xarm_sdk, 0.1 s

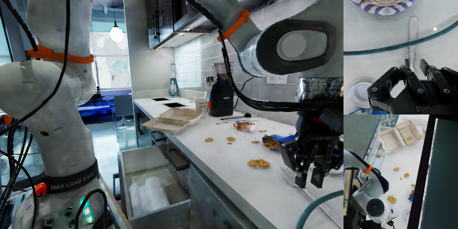R 403 -373 36, -1 1 -100, -82 58 1, 28. Camera -15 -466 269, 56 80 -22, 81 -58 -4
arm.set_servo_cartesian([403.5, -372.6, 36.2, 179.4, 0.2, -125.1])
arm.set_gripper_position(280)

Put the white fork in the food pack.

arm.set_servo_cartesian([405.9, -372.9, 20.8, 179.7, 0.1, -125.0])
arm.set_gripper_position(283)
